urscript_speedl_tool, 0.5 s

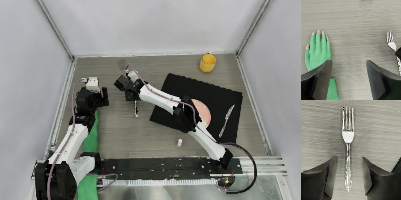R -111 881 539, -6 78 62, 99 -3 13, 39. L -280 786 493, 4 38 92, 100 0 -4, 59. Camera 945, -2 86 50, 100 3 0

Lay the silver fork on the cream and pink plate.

speedl(in_tool([-0.002, 0.003, 0.006, 0.01, -0.01, 0.00]), a=5) # right
rq_move(139) # right
speedl(in_tool([-0.004, 0.000, 0.001, 0.01, -0.02, 0.00]), a=5) # left
rq_move(79) # left
